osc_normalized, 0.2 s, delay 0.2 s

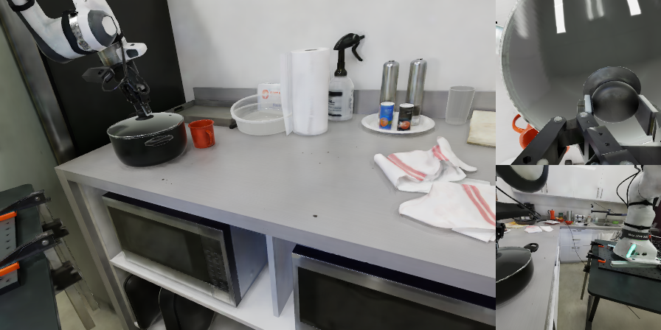R 543 312 154, 21 4 -98, -20 98 0, 46. Camera 265 -673 385, 50 75 -43, 80 -59 -10

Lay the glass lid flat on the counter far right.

[0.000, 0.001, 0.006, 0.000, 0.000, 0.000, 0.87]
